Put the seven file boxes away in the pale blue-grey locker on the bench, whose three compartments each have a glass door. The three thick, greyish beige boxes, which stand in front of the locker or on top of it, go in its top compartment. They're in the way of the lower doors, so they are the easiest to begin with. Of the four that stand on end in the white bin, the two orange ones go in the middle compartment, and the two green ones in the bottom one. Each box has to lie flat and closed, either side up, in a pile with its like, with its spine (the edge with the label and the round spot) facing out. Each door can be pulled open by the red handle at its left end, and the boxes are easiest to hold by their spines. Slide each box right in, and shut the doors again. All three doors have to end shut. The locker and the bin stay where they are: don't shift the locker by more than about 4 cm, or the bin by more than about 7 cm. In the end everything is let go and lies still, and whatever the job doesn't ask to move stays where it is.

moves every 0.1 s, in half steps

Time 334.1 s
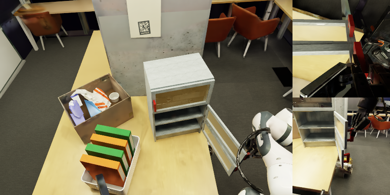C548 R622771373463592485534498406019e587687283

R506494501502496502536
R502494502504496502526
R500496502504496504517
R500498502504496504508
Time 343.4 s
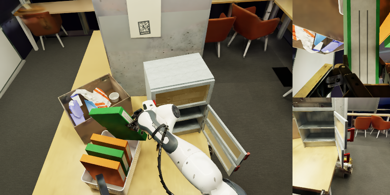C548 R458736417429564530470511405045e545681288

R605436450507524424490
R609476444507526424490
R614524439505528424490
R614556437505530424490
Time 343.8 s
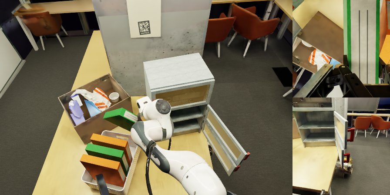C548 R472731412464584540466528410045e543675276

R615586429507530424490
R616602425511530425490
R619618417519528426490
R623624412525526428490
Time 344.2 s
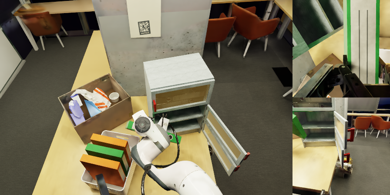C548 R488748404507587548468548418045e542673271

R624628408532520433490
R622628406537516440490
R615630409544506449490
R607628414548498455490
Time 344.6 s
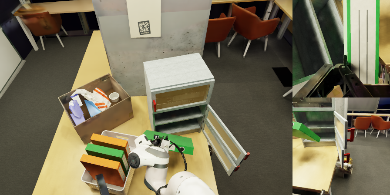C548 R505770395537569563481572433045e542672268

R599626425552490466490
R592622434555484474490
R592626454560480483490
R592634471564478487490
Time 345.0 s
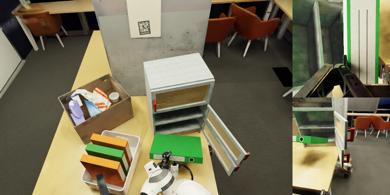C548 R519790387539541583497590457045e541674273

R592638491565476496490
R590640505564476502490
R575624517554482504490e472618672
R562610521544486505490e472628656
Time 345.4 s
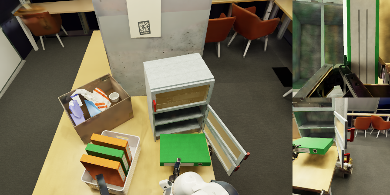C548 R533809387529513595501599486045e538686294

R542578523532492504490
R523550523526494501490
R510520517518498498490
R503500510512500497490
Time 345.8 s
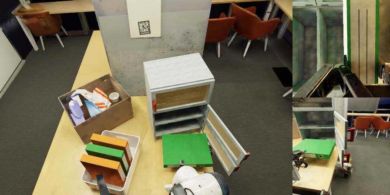C548 R537820389525503597499600497045e536699307

R502490504508500497490
R502484500506500497490
R504484496504500496490
R507484495504502496490
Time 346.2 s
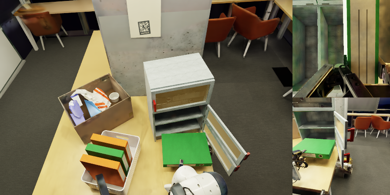C548 R537819390525502597498600499045e535700308

R507488495
R505490493
R505494493
R503498492
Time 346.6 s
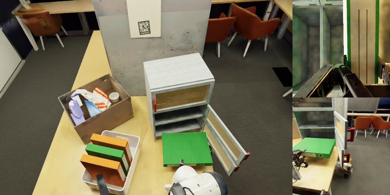C548 R537818390525500597499600500045e535700308

R502498496
R502496498
hold
hold
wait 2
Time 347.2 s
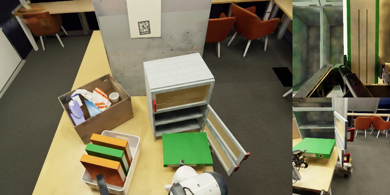C548 R538819390525500597499600500045e535700308

hold
hold
hold
hold
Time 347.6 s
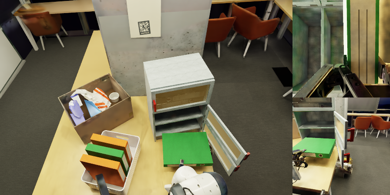C548 R537818390526500597500600500045e535700307

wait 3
R502502498500496500490
R504502496500492500490
R507502495500488500490
R506502497500484502490
R506500497500482502490
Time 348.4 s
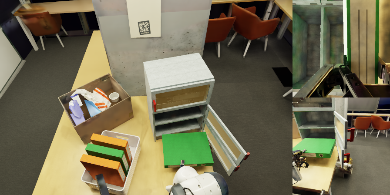C548 R538818389523500597501600499045e536699307

R504500496502480504490e489494493
R504500496501480506490e481494490
R500500496501480506490
R495502495499480506490
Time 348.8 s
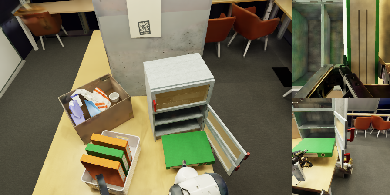C548 R541818388516500599502600500045e535699306

R495502495499478506490
R496502498499484506490e479498491
R496502498499488506490e479500493
R490502499499490506490
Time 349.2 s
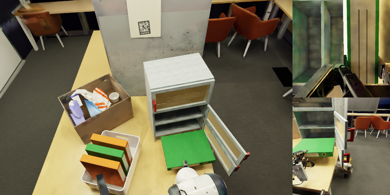C548 R542818388511500599501600500045e533698306

R484504500499492506490
R490506501499494506490
R494506501499494506490
R498506502498496504490
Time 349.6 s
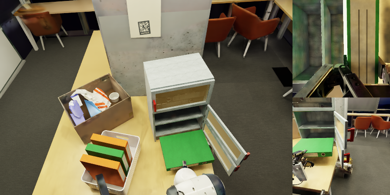C548 R540818387509500600499600500045e532698305

R498506502
R498504502
hold
hold
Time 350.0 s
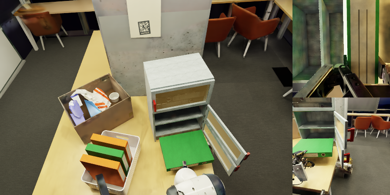C548 R540818387508501600499600499045e532698305

hold
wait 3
R498498516
R497498528
R495498540
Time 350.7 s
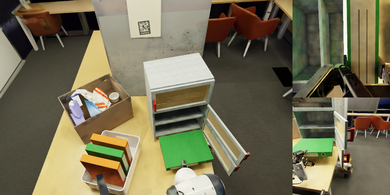C548 R540818389508501600498600499045e531698305

R494498548e470512498
R494500550e462514500
R492502551
R488506553
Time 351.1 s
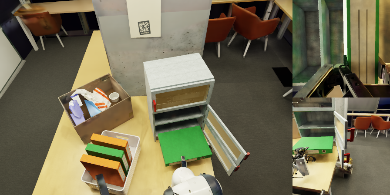C548 R538816396507501600499600499045e529698304

R491510557
R493514578e466538518
R493518596e461548524
R486520615
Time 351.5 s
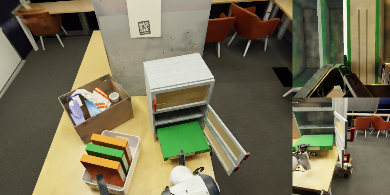C548 R537815407507502600498600499045e527699304

R481522627
R482524633
R484528635e467582542
R486534631e467590544
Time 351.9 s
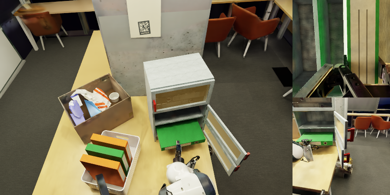C548 R533814425506501600497600499045e524705308

R487540627
R485548607
R488554587
R495552558e468582528
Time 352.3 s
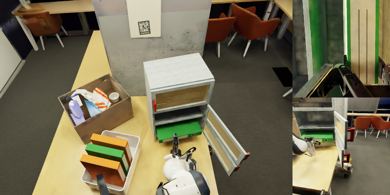C548 R530816439506501600498600499045e521713311

R504548537e468568518
R507538523502504498524
R502532514502502500524
R503528508502502500524
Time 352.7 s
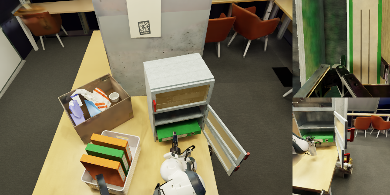C548 R530817443506500600499600500057e518718312

R506528503502504500517e468536500
R511532477500504500508e461526491
R512536453
R512534429
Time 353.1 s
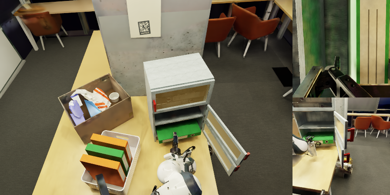C548 R530818441506500600499600500069e515719311

R519524412
R538516420500510500500
R552510432500516500500e480484480
R558504454500522500460e486490486
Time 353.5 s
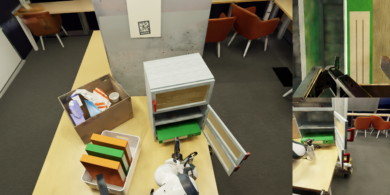C548 R535820433510500599500600500068e512718309

R556502470500522500460
R546506485498520500460
R539512493496518498462
R527516507495512495471
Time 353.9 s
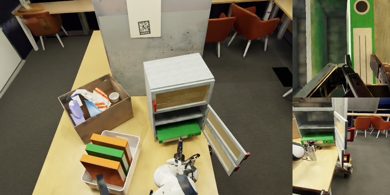C548 R540819432518498598499600502032e511718308

R516518520495508495481
R507520543494506497491
R503524559494506497500
R504528571494506497500
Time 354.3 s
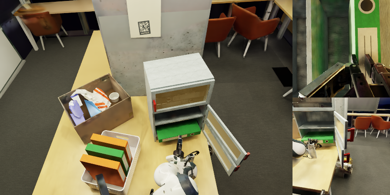C548 R539817438519499598499600502018e512719309

R501532579496506496500
R499536578496504496500
R497540574496504498500
R501544559494504497500
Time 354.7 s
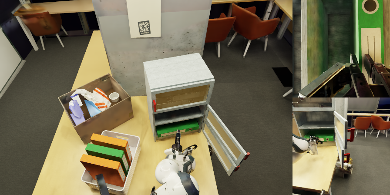C548 R538816448519498598499600502018e514723312

R503544545494504497500
R507542529494504497500
R508542519496506498500
R509540511496506498500
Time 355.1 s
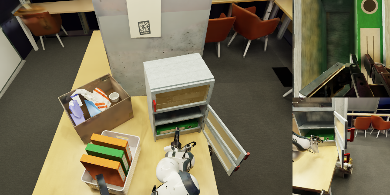C548 R537816453519498598500600502018e515726314

R509540505494506499500
R512540501494504499500
R512538499494504499500
R512536499494504499500
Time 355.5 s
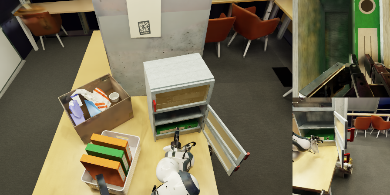C548 R537818453520499598500600501018e515727315

R512532499496504498500
R510522501
R504510500
hold
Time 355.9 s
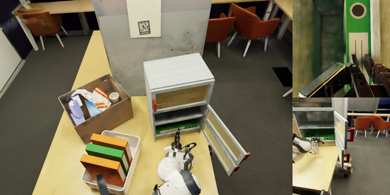C548 R539821454522500598500600500018e516729316

hold
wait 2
R504500466
R510500437
R501488387487508505540
